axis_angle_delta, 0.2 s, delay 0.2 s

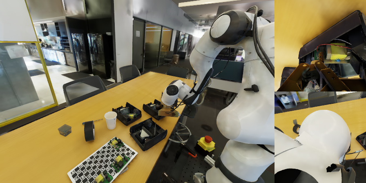R 462 -277 67, 33 -47 -82, 82 58 0, 49. Camera 117 462 603, 59 -68 -42, -74 -67 4

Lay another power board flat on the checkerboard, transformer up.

position: -0.1 0.1 0.1; gripper: 0.8
